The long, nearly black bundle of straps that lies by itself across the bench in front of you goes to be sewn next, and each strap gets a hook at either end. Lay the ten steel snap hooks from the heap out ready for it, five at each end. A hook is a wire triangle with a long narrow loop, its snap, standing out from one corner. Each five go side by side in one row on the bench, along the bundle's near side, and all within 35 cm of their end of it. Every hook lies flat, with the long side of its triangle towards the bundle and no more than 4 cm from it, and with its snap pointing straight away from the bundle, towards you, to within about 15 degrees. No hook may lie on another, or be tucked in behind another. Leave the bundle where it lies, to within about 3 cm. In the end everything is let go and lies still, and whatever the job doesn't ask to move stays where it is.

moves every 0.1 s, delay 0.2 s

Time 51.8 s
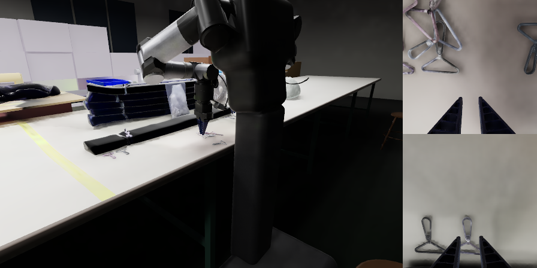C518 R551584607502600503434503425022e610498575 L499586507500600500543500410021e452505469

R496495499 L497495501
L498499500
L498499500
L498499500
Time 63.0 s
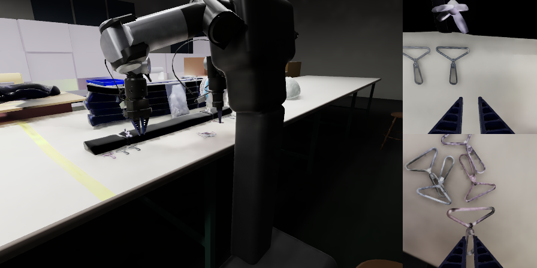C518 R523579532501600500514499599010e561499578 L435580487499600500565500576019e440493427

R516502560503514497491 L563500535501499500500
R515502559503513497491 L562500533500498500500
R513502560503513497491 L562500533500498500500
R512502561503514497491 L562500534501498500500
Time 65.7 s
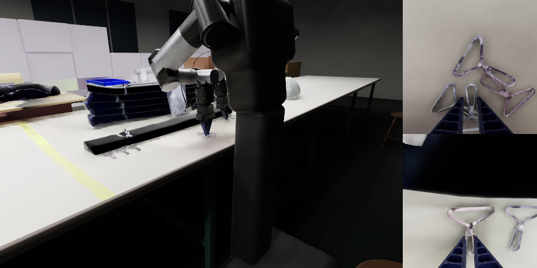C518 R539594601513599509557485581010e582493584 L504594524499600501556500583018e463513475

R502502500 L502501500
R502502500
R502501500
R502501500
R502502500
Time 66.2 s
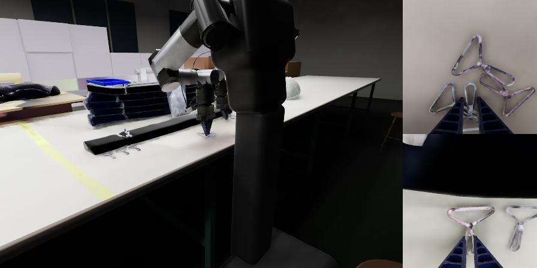C518 R539594601513599509557485581010e582493584 L505594524500600501556500583018e463513475

R502502500
R502501500
R502501500
R502502500
R502502500
R502501500500500499514 L500500500500499500482
R502501500500500499513 L500500500500499500482
R502501499500500500510 L500500500500500500490
R500501497 L500500500500500500491
R501496498498500501500 L500494500500500500491
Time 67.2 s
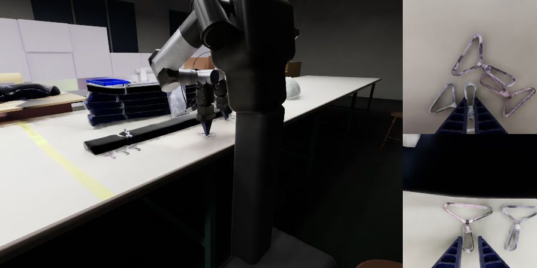C518 R539593601514599510557484581020e582493584 L505594524500600501555500583010e463513475

R501491498497500503500 L500488500
R500479500496500506500 L498475500
R498470498494500508500 L496466500
R492471495496500508500 L490468499e484479502
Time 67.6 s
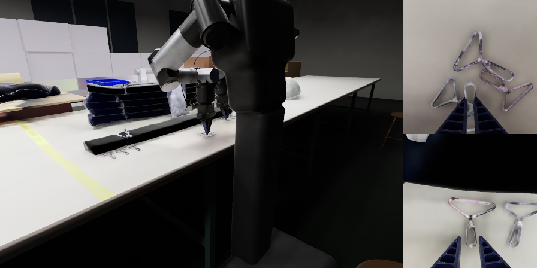C518 R539591600510599506557489582022e584491585 L505591524500600500555500583010e462512476

R488477489497500507500 L485474497e481478499
R492489490498500503500 L489486499
R499496499 L498495501
hold
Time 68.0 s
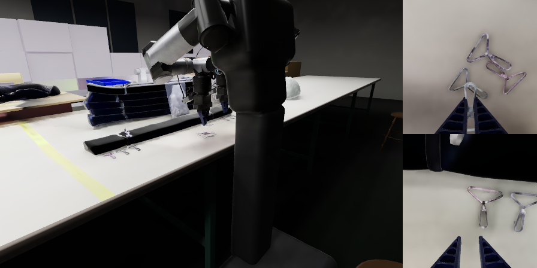C518 R536581597500600500558500582022e590485586 L501580522500600500555500583010e457506476

hold
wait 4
R497500491500496500500 L493500495499489500491
R494500482500493500500 L486500491499478500491
R489500468499489500500 L476502484498466501491
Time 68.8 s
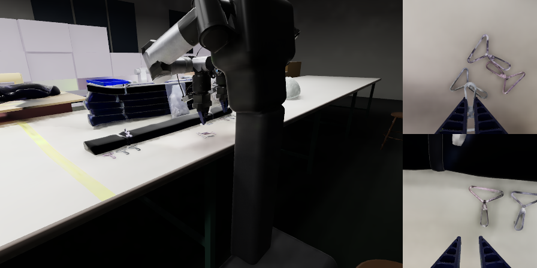C518 R536580596500600500557500582022e590485586 L500579522500600500553500585010e456505475

R486500460499486500500 L471502481498458501491
R485501456499484501500 L468502480498455501491e485499470
R485501457500484501500 L468502481498455502491e486497472
R486500456500485500500 L469502482498455503491
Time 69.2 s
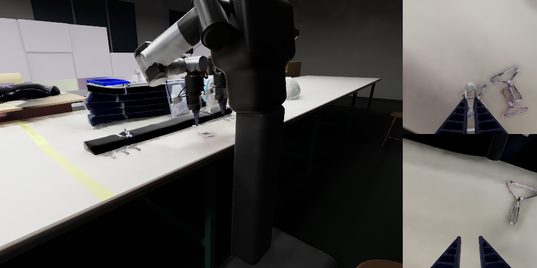C518 R531580584500600500543500590022e587487586 L490579516499600497502503600010e451507466

R485499456499485500500 L468502482498455503491
R486500457499485500500 L467502482498455503491
R486500458500485500500e477519492 L466502482499455503491
R486500457500484500500e475520490 L465502483499455504491e493495476
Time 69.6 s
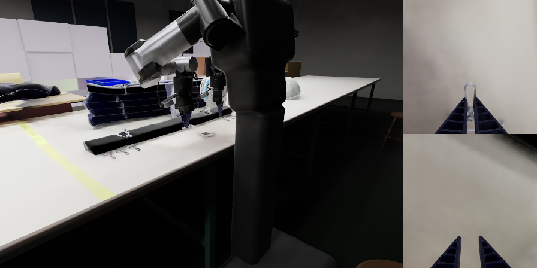C518 R525580566500600500523500597022e580491584 L477580509498600493438504578010e447507455

R486500456499485500500 L465503483498455505491e493493480
R486500458500485500500 L464502485498456505491
R486500458500485500500 L463503484499455505491
R486500458499485500500 L462503484499454506491
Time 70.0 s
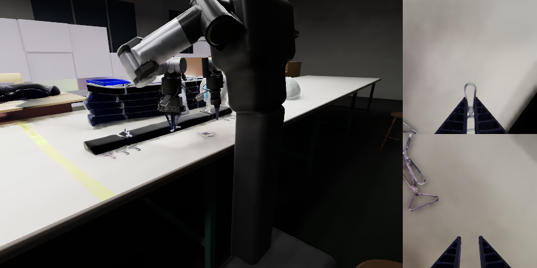C518 R519581549500600500501500600022e569498581 L463580503497599490403500522010e445506445

R486500459500485500500 L462503483498454506491
R487500464500487500500 L465502486498460506491
R489500467500488500500 L468502487499465506491e497494494
R492501478500492500500e477495490 L478502490499475504491e496493496
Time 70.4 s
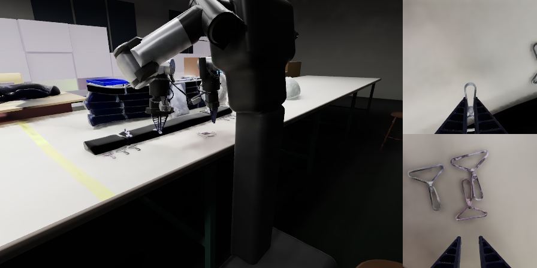C518 R513580532500600500479500598022e555502574 L448581497497599487410492457010e445506440

R495501484500495500500e483492494 L484501493499484503491
R497500495 L492501497500492501491
R500500497 L496501498
L498501498
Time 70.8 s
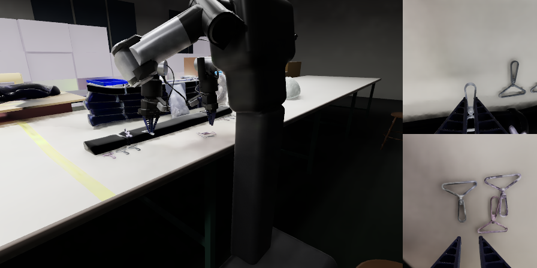C518 R510580523500600500469500595022e547501570 L441581495496599485429487431010e444504438

L499501499
hold
L499501499
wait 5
R498511495 L496509494
R497521490 L493518488
R499526492 L495524489
R500527497 L499525495
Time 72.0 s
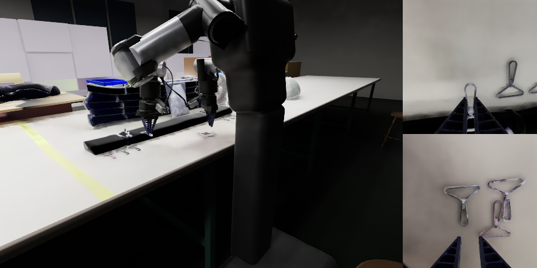C518 R509583522500600500469500595022e546502569 L439584493496599486430487430010e444505437

R501521499 L502520499
R501514499 L502514499
R499507499 L501508500
R499504499 L502505501
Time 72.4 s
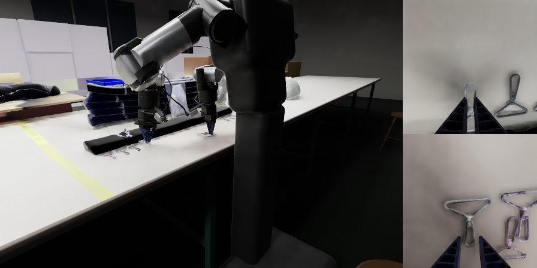C518 R509592521500600500469500595022e546507566 L437592491496599485430487430010e446507436

R499502499 L502502501
L502501501
Le503505500
Le503505500
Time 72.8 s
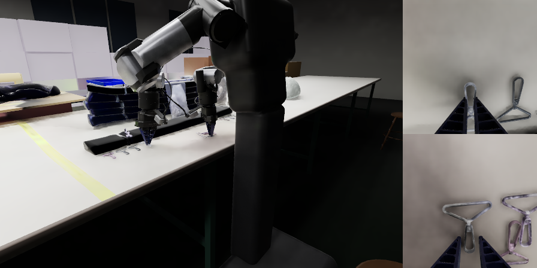C518 R509594521500600500469500595022e546507566 L438594491496599485430487429010e446508436

L502500501
hold
hold
R500500500500500500479 L500500500500500500514
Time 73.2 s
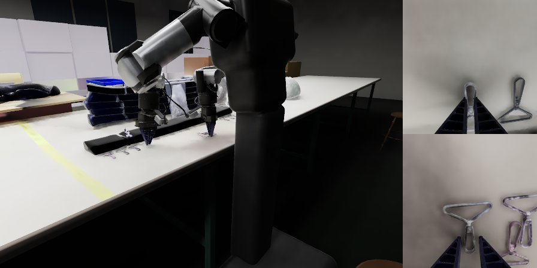C518 R509594521500600500469500595022e546507565 L438594491496599485430487430010e447509436

R500501500500500500479 L500500501500500500513
R500501500500500500490 L500499500500500500510
R500500500500500500492 L500499500
R500494500500500500492 L500494500502500500500
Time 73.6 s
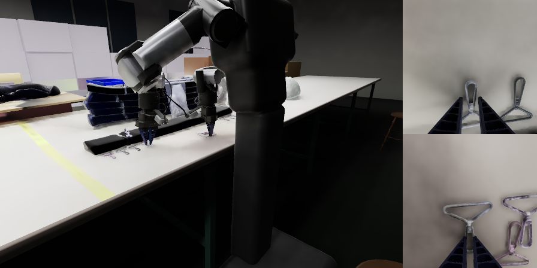C518 R509594520500600500469500595009e546507565 L438594491497599485430487430020e447509436

R500488500500500500492 L500490500503500499500
R499475502 L501479502507500499500
R499466505 L502470504510500498500
R499468511 L507472509509500498500
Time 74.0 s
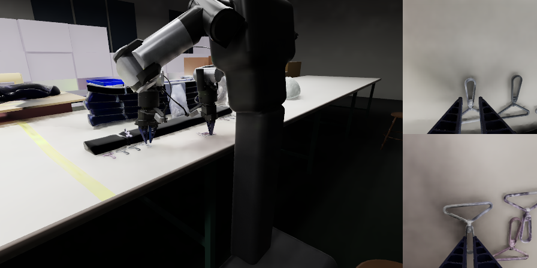C518 R510591520501600500469501595009e546506566 L438591491497599488430490429021e446508434

R501474516 L511477513507500499500e503502493
R500486512 L509488509504500499500e504505498
R499495504 L503497503
hold
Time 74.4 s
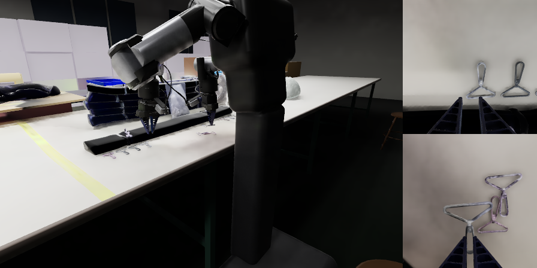C518 R510580524501600500469500595009e547501570 L441581494500600499430499429021e446505428

hold
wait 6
R504500512500506500492 L510499507500511500539
R509500524500513500492 L520499514500522500539
R515502538500521500492 L534500524500536500526
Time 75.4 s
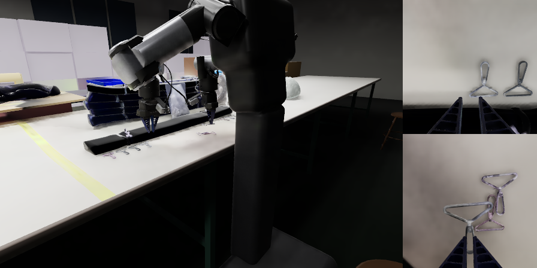C518 R510579526500600500470500595009e549500572 L442580495500600500428500430027e446506429

R518503545499525500492 L541500528500544500507
R519503551500527500492 L545499530500547500500
R517502551500527500492 L544499529500547501500
R515503552499526500492 L544500530500546501500
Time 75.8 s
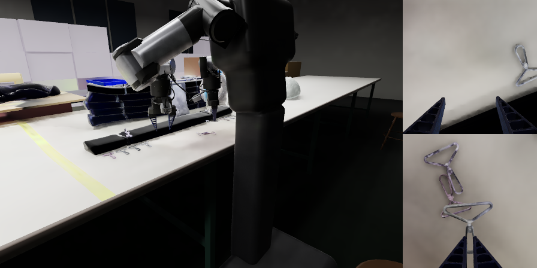C518 R516580542500600500501500600009e562497579 L456580504500600500403500477059e446507438

R514503554500527500492 L543500530500546500500
R513503554500527500492 L542500529500546500500
R511503554500526500492 L541500529500546501500
R510503550500523499492 L538500527500541501500
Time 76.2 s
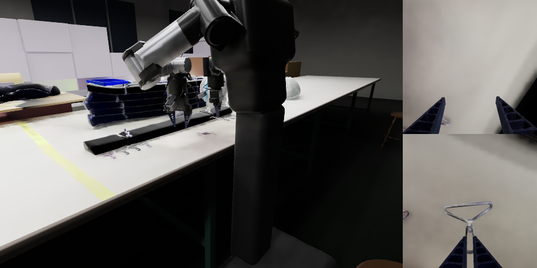C518 R522580564500600500539500592009e577492584 L474580516500600500411500545059e448508454

R508502544500520500492 L533500524500536501500
R505502531500514500492 L523500517500526501500
R504502522500510500492e504504499 L515500512500517500500
R502502509500505500492e502505498 L506500506499508500500
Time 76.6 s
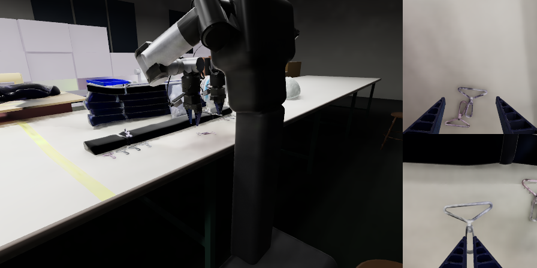C518 R526581583500600500565500576009e584489585 L489580526500600500449500586059e453507469

R501502502 L502500502
R500501499
hold
hold
